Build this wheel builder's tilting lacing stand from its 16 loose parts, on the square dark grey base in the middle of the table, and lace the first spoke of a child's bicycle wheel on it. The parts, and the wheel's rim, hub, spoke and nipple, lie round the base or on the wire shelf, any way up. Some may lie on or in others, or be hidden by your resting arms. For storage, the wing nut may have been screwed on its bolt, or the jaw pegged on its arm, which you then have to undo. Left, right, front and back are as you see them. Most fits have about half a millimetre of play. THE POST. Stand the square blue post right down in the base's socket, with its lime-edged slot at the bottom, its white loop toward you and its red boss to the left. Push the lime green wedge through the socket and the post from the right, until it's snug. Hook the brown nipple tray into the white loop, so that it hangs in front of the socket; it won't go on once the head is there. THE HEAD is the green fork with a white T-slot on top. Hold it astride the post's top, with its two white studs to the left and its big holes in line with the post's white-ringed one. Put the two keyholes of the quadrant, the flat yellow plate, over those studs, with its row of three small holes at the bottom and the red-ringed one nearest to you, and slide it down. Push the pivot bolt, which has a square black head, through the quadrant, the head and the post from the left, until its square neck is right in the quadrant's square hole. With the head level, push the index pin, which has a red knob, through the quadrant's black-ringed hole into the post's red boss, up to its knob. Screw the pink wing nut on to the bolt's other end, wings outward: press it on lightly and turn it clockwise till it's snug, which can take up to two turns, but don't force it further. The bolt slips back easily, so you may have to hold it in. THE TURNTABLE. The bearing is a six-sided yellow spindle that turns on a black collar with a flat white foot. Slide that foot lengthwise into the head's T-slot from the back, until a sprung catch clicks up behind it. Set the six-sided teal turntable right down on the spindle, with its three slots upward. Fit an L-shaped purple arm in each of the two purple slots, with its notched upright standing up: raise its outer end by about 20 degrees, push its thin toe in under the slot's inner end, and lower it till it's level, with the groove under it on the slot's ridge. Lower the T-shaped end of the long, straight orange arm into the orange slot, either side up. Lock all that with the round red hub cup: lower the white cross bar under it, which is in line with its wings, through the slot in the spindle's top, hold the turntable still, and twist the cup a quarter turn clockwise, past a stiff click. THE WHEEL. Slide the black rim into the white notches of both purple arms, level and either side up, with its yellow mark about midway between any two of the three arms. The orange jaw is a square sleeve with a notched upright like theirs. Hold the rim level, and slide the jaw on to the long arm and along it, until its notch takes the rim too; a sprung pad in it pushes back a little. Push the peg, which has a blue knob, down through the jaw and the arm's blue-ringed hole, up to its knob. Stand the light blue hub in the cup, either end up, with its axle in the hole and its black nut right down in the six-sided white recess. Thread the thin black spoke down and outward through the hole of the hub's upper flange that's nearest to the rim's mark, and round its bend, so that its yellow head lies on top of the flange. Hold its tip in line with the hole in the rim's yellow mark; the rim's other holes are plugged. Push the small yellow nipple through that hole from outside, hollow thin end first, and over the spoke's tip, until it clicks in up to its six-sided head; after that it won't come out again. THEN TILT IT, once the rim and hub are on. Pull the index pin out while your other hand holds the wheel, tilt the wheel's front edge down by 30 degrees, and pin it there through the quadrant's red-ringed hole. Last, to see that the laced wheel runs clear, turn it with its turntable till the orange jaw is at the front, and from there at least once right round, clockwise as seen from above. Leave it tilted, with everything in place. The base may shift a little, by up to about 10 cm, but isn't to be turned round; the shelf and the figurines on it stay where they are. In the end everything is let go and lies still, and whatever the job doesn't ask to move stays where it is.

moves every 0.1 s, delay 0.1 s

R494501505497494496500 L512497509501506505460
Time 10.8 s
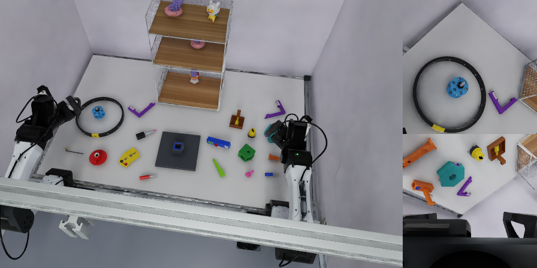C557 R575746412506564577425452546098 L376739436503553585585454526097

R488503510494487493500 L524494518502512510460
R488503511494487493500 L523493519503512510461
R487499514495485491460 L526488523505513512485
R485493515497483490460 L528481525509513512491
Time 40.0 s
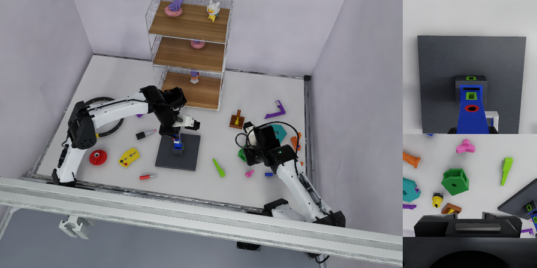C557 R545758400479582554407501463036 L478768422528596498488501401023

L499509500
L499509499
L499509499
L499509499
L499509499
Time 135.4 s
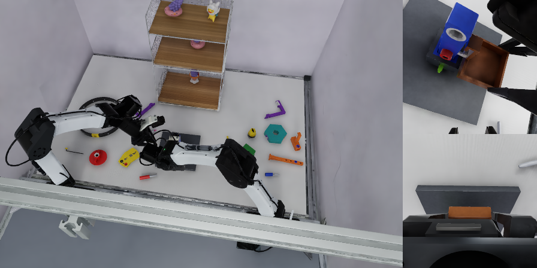C557 R473787405505586551400500510059 L456772415564575487520468407021

R501505501
R500504501
R501503501
R501503501
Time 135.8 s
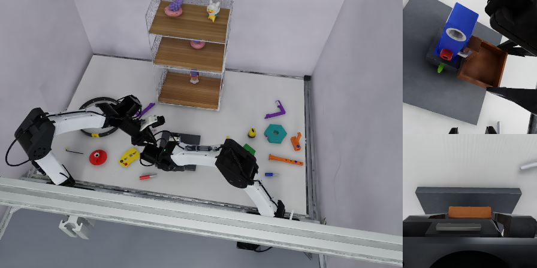C557 R473787405504586551400500510059 L456772415564575487520468407021

R501503500
R501503500
R501503500
R501503500
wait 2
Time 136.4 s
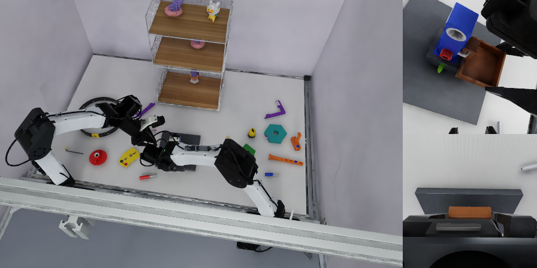C557 R474788405505586550400500510059 L456772415564575487520468407021

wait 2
R500500500
R500502501
R500503501
R500504501
R500504500
R499505500
R499504500
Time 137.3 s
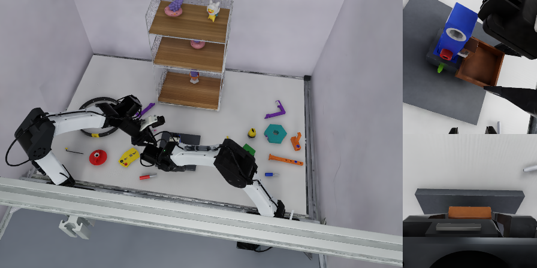C557 R474789405506586550400501510059 L456772415564575487520468407021

R499504500
R499503500
hold
hold
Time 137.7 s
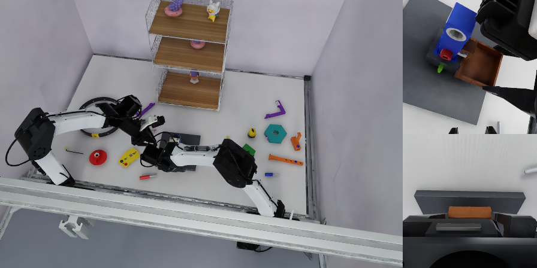C557 R474790405506586550400501510059 L456772415564575487520468407021

hold
R500503499
R500505499
R500504499
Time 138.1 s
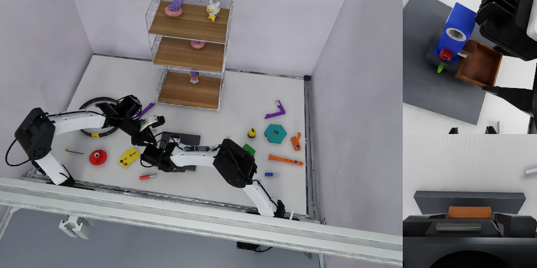C557 R474791405506586551400501510059 L456772415564575487520468407021

R500503499
R500503499
R500503499
R500503499
R500503499
R500502499
R500502499
R503503498499501499518
R506503497498501497518
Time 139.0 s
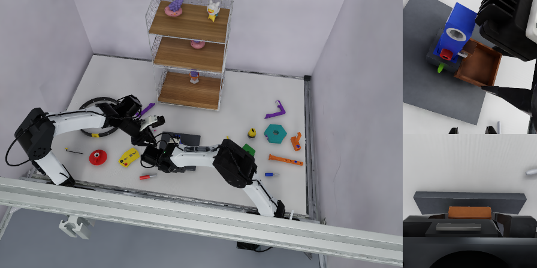C557 R474791405506586551400501510059 L456772415564575487520468407021

R510491489499502495517
R513477482499503493500
R513468479499503493500
R511455478501503493500
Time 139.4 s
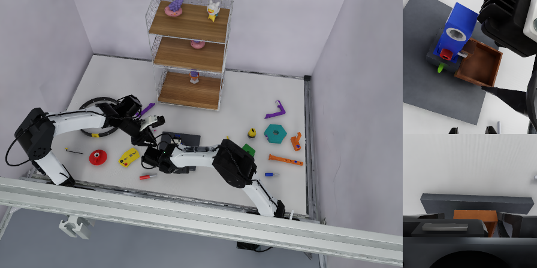C557 R477791403511586550401506511076 L456772415564575487520468407021

R511444478503503493500
R514438478505503493500
R518433478506502492500
R519431479506502493500
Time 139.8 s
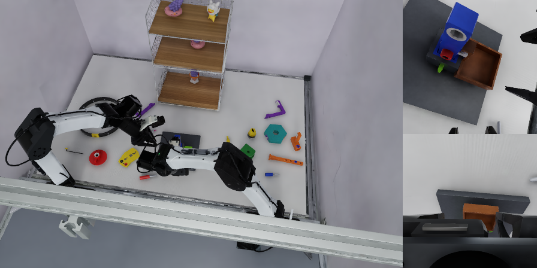C557 R477783398517585551401513511076 L456772415564575487520468407021

R518431481506501494500
R522431485504498492500
R527433488501495490500
R532450501495492488500
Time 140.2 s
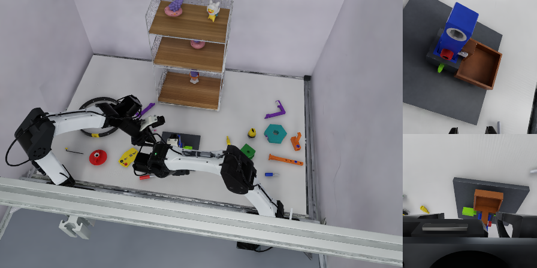C557 R480767393522581554403520510076 L456772415564575487520468407021

R535467513489490487500
R540483522484489485500
R542494526481489485500
R531494513484491490500
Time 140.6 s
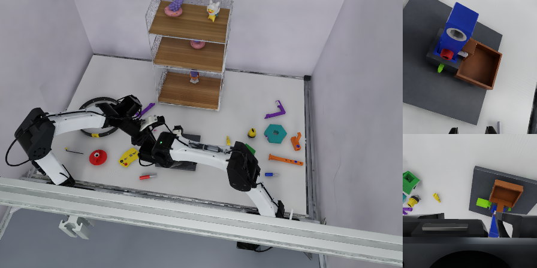C557 R488763399529582550405532502076 L456772415564575487520468407021

R530497506482489491500
R532498504480489492500
R526495501483491494500
R532495506482491495500
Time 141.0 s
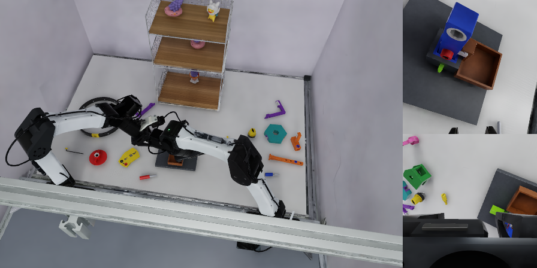C557 R497767405535585540410542490076 L456772415564575487520468407021

R534495506480490495500
R526494500483491497500
R530495502481491498500
R533496501479489499500
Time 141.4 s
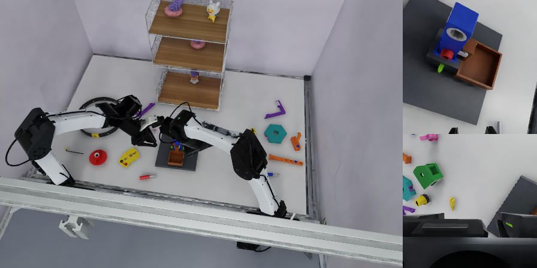C557 R506769411539587529414546478076 L456772415564575487520468407021

R539499500476487500500
R543498503475487501500
R541498502475486504500
R536498501475485507500
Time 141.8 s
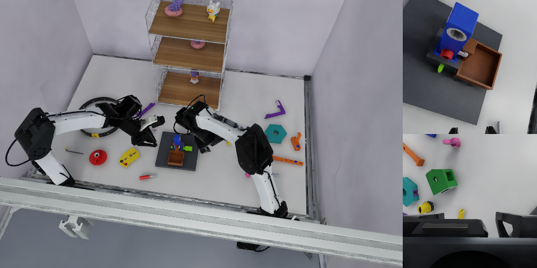C557 R519772414542590513418544462076 L456772415564575487520468407021

R533500499476483509500
R530502500478482512500
R524506502481481514500
R519508505483481516500
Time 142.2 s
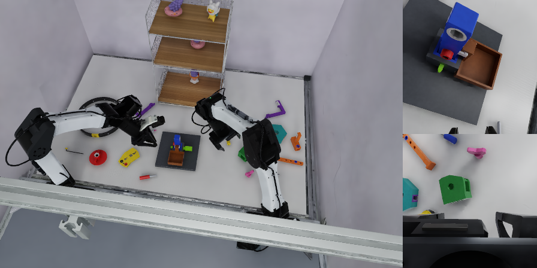C557 R532777417539592497422530445076 L456772415564575487520468407021

R515511507487481517500
R511511507489483516500
R506510504491486514500
R501508501494489512500
